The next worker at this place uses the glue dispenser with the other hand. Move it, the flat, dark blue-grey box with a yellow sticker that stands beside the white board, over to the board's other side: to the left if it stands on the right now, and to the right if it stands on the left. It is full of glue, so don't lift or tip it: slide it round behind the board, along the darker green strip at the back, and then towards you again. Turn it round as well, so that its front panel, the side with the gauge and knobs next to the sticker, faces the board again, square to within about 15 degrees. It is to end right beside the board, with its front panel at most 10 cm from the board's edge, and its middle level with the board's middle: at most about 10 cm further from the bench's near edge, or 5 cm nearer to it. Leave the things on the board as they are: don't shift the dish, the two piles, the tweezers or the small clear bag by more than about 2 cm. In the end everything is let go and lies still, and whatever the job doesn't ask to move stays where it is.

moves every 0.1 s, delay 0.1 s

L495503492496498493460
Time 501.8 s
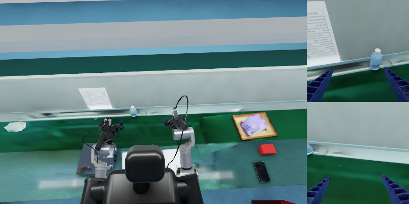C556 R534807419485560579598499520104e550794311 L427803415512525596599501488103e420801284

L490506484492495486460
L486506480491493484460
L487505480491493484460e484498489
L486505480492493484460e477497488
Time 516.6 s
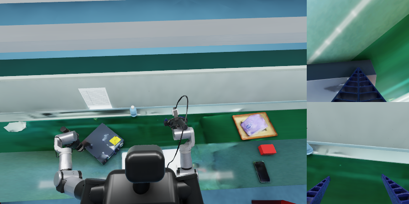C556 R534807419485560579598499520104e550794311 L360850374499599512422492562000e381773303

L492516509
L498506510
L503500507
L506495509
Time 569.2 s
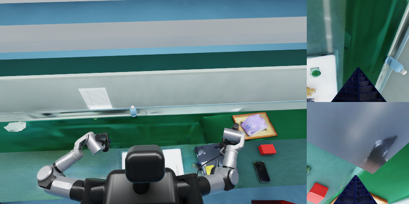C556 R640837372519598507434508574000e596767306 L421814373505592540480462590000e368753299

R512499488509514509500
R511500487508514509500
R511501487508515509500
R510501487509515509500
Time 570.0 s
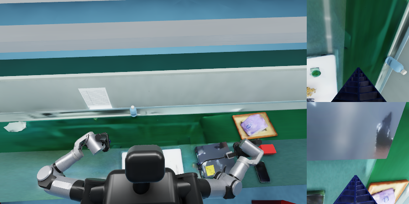C556 R648837364501597526466476591000e598768297 L421814373505592540480462590000e368753299

R503501496502504502500
R503501496503505503500
R504502494504506504500
R504502494504506504500
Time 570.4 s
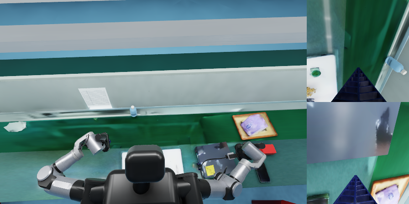C556 R650838362498595531476470592000e598768295 L421814373505592540480462590000e368753299

R504502494503506504500
R503501497502503503500
R501500498
R501498501
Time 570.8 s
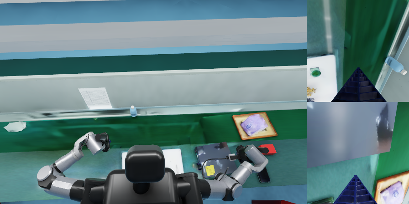C556 R651839361496594534483466592000e598768294 L421814373505592540480462590000e368753299

R501498501
R501498500
R501498500
hold
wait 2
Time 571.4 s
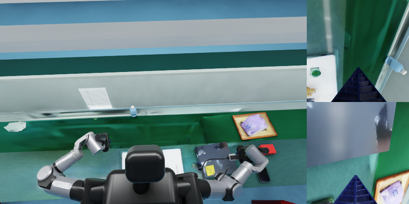C556 R651838361496594535483465592000e598769294 L421814373505592540480462590000e368753299

hold
R498511500
R495524500
R491534498
R492532498
R493521499
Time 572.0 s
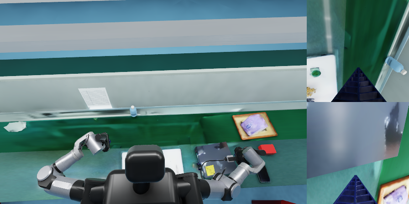C556 R649847360496594535482465592000e596771295 L421814373505592540480462590000e368753299

R493512500
R493506501
R491505500
R490505499
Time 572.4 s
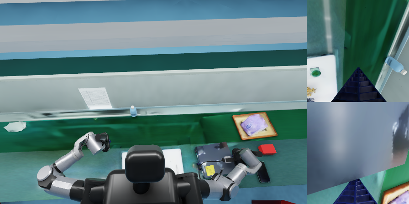C556 R647851361496594535483465592000e595773295 L421814373505592540480462590000e368753299

R488505498
R482506497499501501500
R478508496499502502500
R475507495500501503500
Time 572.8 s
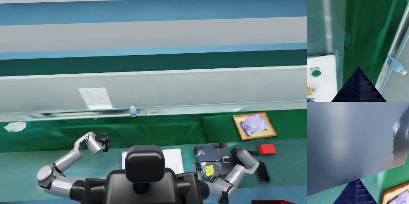C556 R645851360499594535484465592000e592777291 L421814373505592540480462590000e368753299

R473507494499501503500
R473509493499502503500
R473509493499502503500
R472508493499502504500
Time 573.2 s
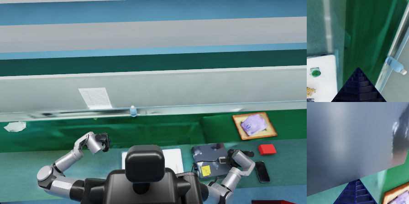C556 R640851359501593536487465593000e589781285 L421814373505592540480462590000e368753299

R470506492499501504500
R470506492498501503500e481516493
R473507494498501503500e480516498
R476508498500501504500
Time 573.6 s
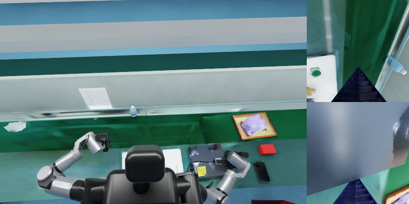C556 R633851356503594535490466593000e584785281 L421814373505592540480462590000e368753299

R484508500500500504500
R490506500499499504500
R493503499499499504500
R495501498499500503500e495504507
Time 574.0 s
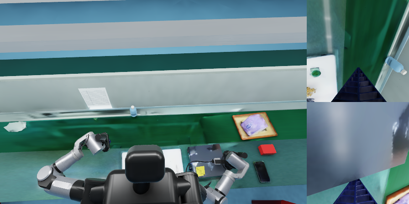C556 R631851356502594535491465593000e582787281 L421814373505592540480462590000e368753299

R498502499e495504509
R500503501
R501502501
hold
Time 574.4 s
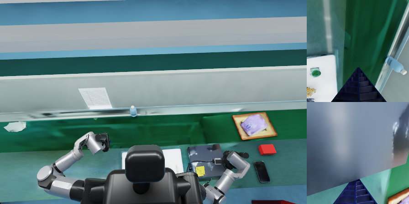C556 R631851355500594534491466594000e581787283 L421814373505592540480462590000e368753299

R500502502
R499504502
R499504502
R500500500
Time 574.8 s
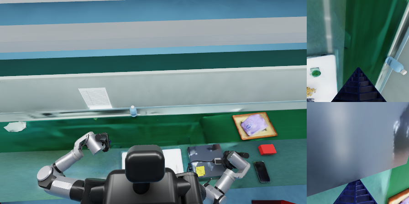C556 R631852356500594534491466594000e581787284 L421814373505592540480462590000e368753299

R500500500
hold
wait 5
R505494501
R510488501
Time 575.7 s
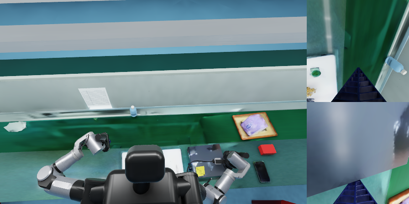C556 R632852356499594534491466594000e582787284 L421814373505592540480462590000e368753299

R511468499500500500530
R509453497500500500530
R522458500501500499540
R530473501500500499540e518482514
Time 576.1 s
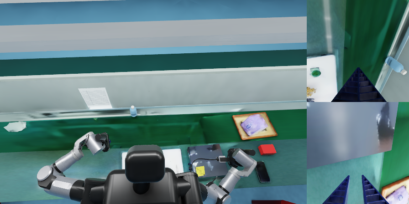C556 R637838355499594534491466594032e587782285 L421814373505592540480462590000e368753299

R532480502500501500540e519479517
R532480503501501501540
R519489501500501501531
R504498500500501501516
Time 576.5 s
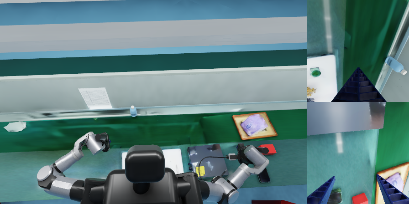C556 R649829356500594535491466593090e595774290 L421814373505592540480462590000e368753299

R498502499
hold
hold
hold
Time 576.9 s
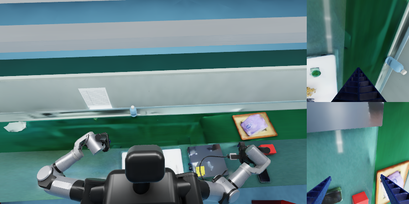C556 R650829357500594535492466593100e595773291 L421814373505592540480462590000e368753299

hold
hold
hold
hold
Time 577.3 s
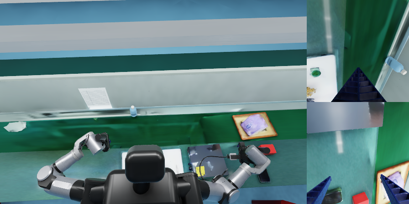C556 R650829356500594535492466594100e595773291 L421814373505592540480462590000e368753299

hold
hold
hold
hold
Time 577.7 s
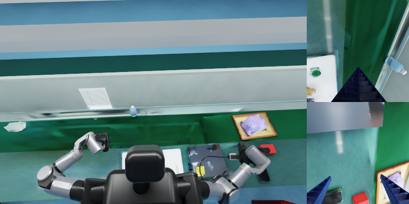C556 R650829356500594535492466594100e595773291 L421814373505592540480462590000e368753299

hold
hold
hold
hold
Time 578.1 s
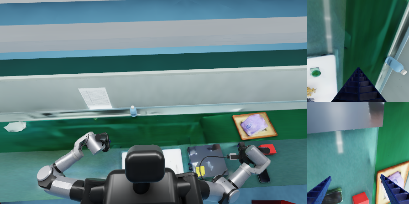C556 R650829356500594535492466594100e595773291 L421814373505592540480462590000e368753299

done
